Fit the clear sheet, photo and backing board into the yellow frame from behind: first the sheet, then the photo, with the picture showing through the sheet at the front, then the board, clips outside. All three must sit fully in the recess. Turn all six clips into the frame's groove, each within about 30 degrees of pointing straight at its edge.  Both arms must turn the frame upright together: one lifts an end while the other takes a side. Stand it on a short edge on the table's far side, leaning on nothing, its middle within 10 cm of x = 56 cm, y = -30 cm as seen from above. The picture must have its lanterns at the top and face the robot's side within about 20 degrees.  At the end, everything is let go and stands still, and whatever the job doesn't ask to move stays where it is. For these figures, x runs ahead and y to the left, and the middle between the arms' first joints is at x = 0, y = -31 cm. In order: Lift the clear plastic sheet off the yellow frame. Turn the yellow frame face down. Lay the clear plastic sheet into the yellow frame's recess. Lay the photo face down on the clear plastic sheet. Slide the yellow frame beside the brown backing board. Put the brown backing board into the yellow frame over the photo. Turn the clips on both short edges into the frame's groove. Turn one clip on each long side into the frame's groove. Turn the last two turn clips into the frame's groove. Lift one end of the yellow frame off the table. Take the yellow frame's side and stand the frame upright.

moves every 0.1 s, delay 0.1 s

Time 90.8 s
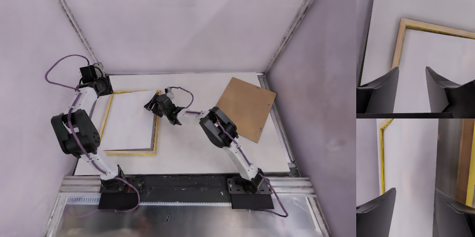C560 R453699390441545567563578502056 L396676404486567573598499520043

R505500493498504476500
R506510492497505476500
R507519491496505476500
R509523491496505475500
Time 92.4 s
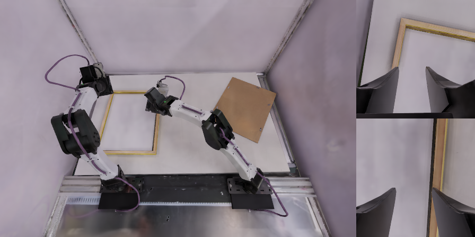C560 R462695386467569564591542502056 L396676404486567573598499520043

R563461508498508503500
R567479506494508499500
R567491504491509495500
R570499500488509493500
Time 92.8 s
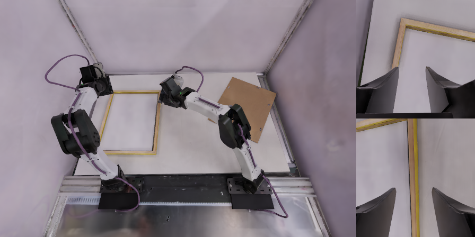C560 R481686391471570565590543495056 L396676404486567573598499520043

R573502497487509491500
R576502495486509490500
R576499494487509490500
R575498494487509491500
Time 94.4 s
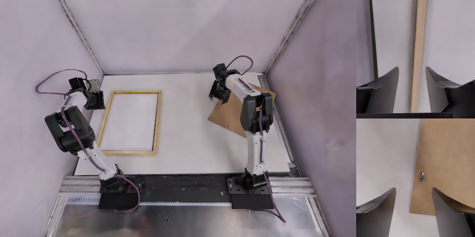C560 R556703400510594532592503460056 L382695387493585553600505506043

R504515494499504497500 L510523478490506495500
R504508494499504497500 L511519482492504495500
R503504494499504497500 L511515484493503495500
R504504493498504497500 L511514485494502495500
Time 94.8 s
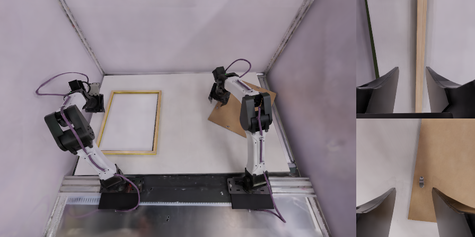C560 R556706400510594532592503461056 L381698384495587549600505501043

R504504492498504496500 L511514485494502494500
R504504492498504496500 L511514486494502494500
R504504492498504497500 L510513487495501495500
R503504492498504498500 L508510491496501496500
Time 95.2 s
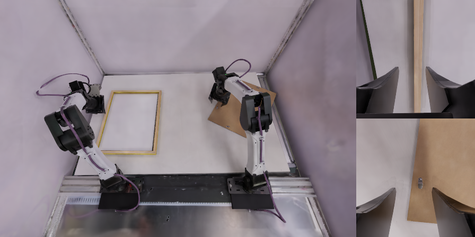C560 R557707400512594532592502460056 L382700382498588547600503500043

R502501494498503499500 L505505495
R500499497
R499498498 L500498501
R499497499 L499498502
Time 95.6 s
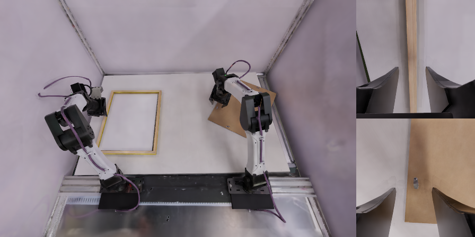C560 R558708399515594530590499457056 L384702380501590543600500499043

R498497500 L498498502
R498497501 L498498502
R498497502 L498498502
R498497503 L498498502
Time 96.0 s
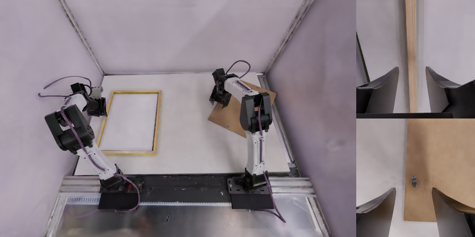C560 R558708398515595529590499457056 L384702380501590543600499499043

R498497503 L498498502
R498497503 L499498502
R498498502 L499498502
R498499501 L499498502
L499498502
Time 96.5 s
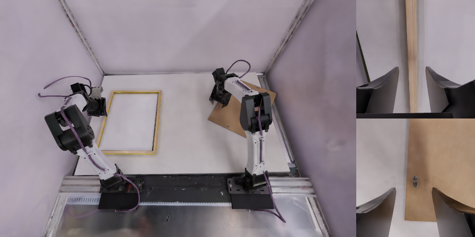C560 R558708398515594529590499457056 L384702380501590543600499499043

L499498502
L499498502
L499498502
L499498502
R502503501501499500464 L499507502
R503507502501498500464 L499514502
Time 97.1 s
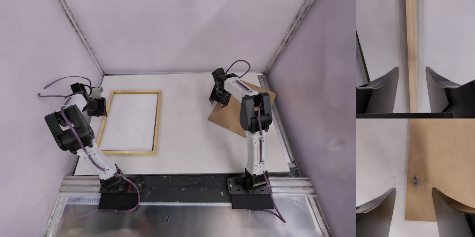C560 R558708398515594529590499457051 L384702380501590543600500499043

R504509502501497500474 L499520502
R504510501500497500500 L500521499
R504512498 L502522496
R503512497 L502520496
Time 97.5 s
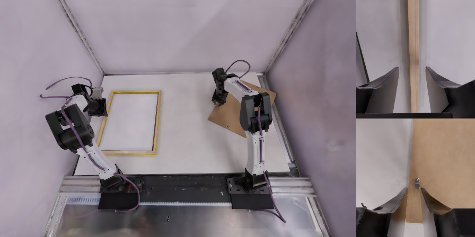C560 R558708399515594532591500458021 L383705381500589545600500499043

R503513496 L502519497
R503513496 L502518497
R503515496 L502516496
R502516496 L502512496
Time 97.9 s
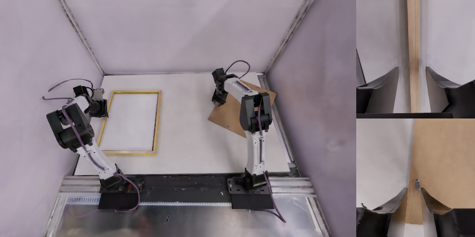C560 R558708400514594532591500459021 L383708381500589545600500499043

R503518495 L502510495
R503520495 L503510495
R503518496 L503510494
R502516496 L503510494
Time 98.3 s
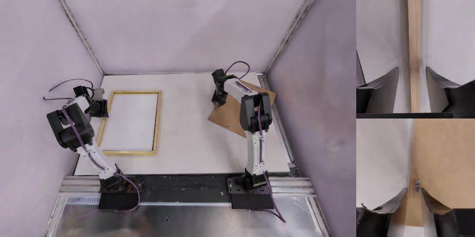C560 R558710400514594532591500459021 L383708382500589546600501499043

R502514496 L503508494
R503513496 L501505497
R503513495 L500502499
R503513495
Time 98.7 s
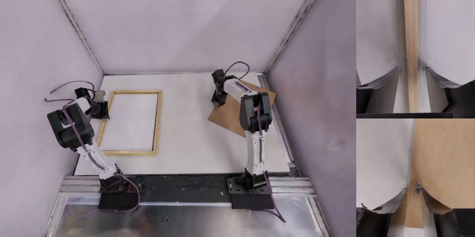C560 R558710400514593532591500459021 L384711380501590544600500499043

R502512495
R502508497
R501503499
hold
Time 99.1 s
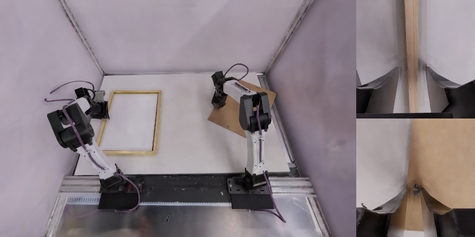C560 R558713398514594531592499460021 L384711380500590544600500499043

R501500500500500501480 L500500499500500500460
R501498500500500501480 L500500499500500500460
R502498500500500501489 L500500500500500500470
R501498500500501501494 L500499500500500501486
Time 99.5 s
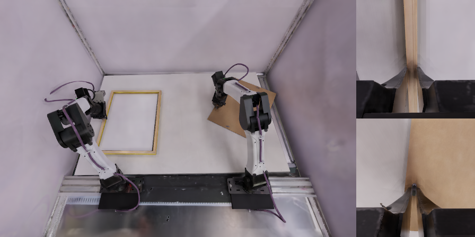C560 R558713399514594531592499461007 L384711380501590544600500499014

R501498500500501501494 L500499500500500501486
R501498500500501501494 L500499500500500501486
R501498500
R501498500
R501498500
R501498500
R501498500
R501498500
R499493498501500502494
R497487497502500504494
R489484493503500506494
R481480489504499507494
R473477485503498507494 L514500496
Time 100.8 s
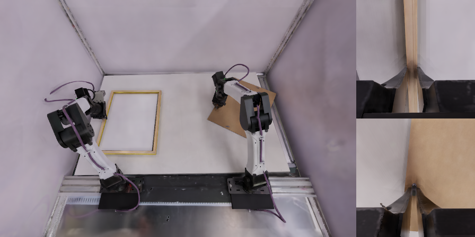C560 R558713398513594532592500461007 L384711380501590544600500499014

R469475485504499507494 L529500492
R469475489504499507494 L530500491
R467472489505499507494 L540500489
R467469491506499508494 L545500490498499498490
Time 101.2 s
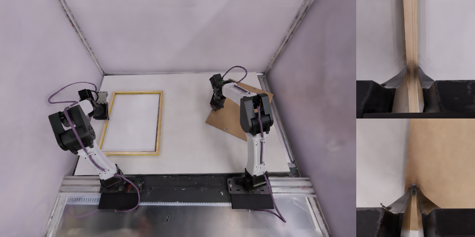C560 R553713393510595531593502463007 L388711379498589546600502499015

R472469493506500507494 L539500489498499497490
R471466491507500508494 L543500488498499497490
R471465489507499508494 L544501487498498497490
R475467490507499507494 L538501488498498497490
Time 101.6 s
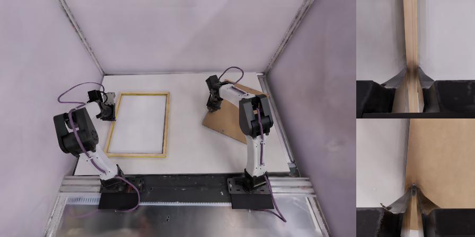C560 R547711389507595531594505465007 L399711377498589546600503498015

R475466489507499508494 L543501487497498497490
R476466488508498508494 L544501487497498496490
R480469489508498507494 L538501487497497497490
R479467487508497508494 L542501485497498496490
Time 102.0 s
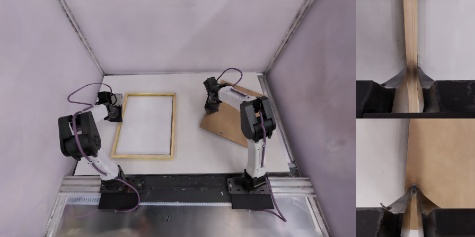C560 R543708384503595532594508468007 L410711374498589546600503498015

R478466486508497508494 L544501485497498497490
R481469489507497508494 L537501486497497497490
R479468486507496508494 L541501485497498497490
R479468485507496508494 L543501485498497497490
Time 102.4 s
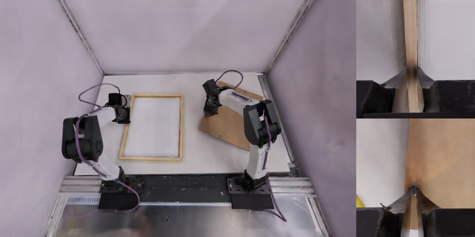C560 R539705379498594534595512472007 L421711372499589546600503497015

R481471487507497507494 L536501485497497497490
R479469484507496508494 L540501484497497497490
R479469484507496508494 L541501484497497497490
R482471487507497507494 L535501484497496497490
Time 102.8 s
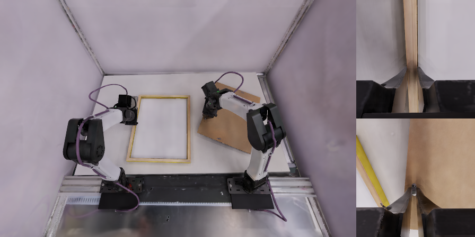C560 R536703373493594535596516476007 L432711370499589546600502497015

R485473493507498506494 L539501483497497497490
R488476500506499506494 L540501482497497498490
R491480503506500505494 L534501484497497498490
R493481503505501504494 L538501482496497498490
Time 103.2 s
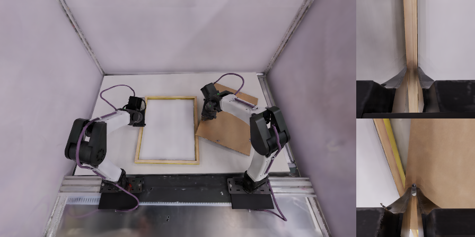C560 R533701370490593536596518479007 L443711367500588547600502497015

R493481503505501504494 L539501482496497498490
R493481503505501504494 L532501484496496499490
R494482503505501503494 L535501484496497499490
R495485502504500503494 L532501485495497499490
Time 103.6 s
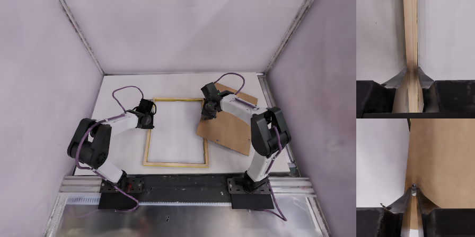C560 R533699370488592537596521479007 L455711364501588547600500497014

R497492502503500501494 L532501487495496499490
R499498503 L525501490496497499490
R501501503 L522501491496497499490
R501501503 L519501491496497499490
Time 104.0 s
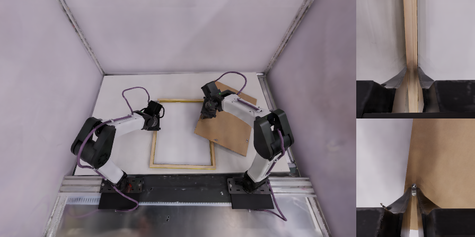C560 R531696370486591539595524480007 L462711361501588547600500497015

R501501503 L520501492496497499490
R501501503 L520500492496498499490
R501501503 L518501493496498499490
R501501502 L516501493496498499490
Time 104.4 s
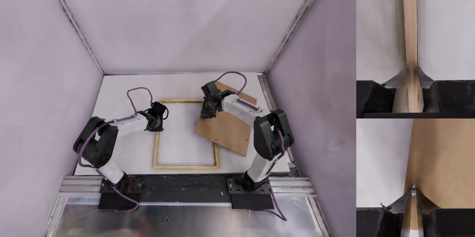C560 R531696370486591539595524480007 L466711360501588547600500498015

R501501502 L516501493496499499490
R501501502 L516500493496499499490
R501501502 L515500494496499499490
R501501502 L513500494496499499490
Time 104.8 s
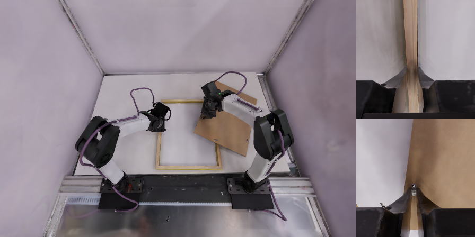C560 R531696370486591540595524480007 L469711359500588547600500499015

R500501502 L510501495496499499490
L508500495496499499490
L508500496496499499490
L508500496496499499490
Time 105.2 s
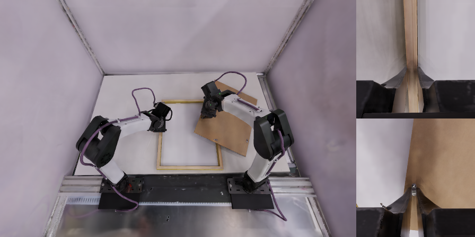C560 R532696371486591540595523480007 L470711359500588547600500499015

L508500496496499499490
L506501496497500499490
L503500496
L501500496
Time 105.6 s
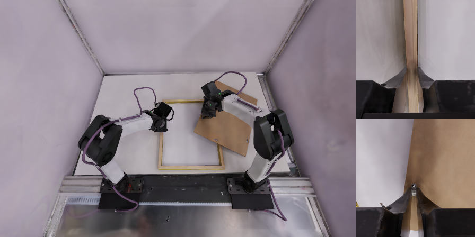C560 R532696371487590540595523480007 L471711359500589546600500500015

L501500497
L501500497
L500500498
hold
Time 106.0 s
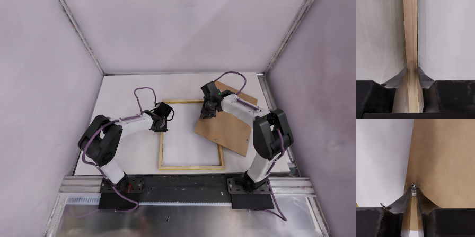C560 R532696371487591540595523480007 L472711359500589545600500501015

hold
L500500499499501500540
L500500499499501500540
L505481503500500500540
L509462513503499500514
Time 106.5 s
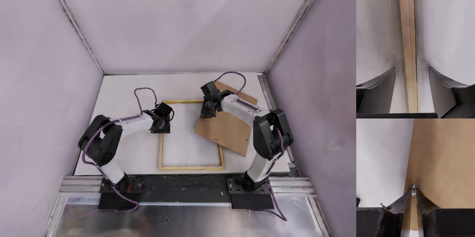C560 R532696371487591540595523480007 L472711356501591541600499499053

L522452525503501492511
L532450533503502483506
L538465538500504473500
L541480541497506466500
